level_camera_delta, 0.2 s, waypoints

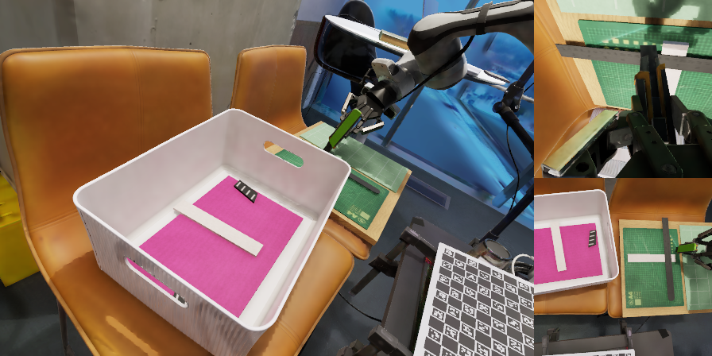R 316 317 716, -56 75 -35, 72 23 -65, 32. Camera 440, 17 60 79, 96 -27 0

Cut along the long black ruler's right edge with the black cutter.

R493492489500495502468
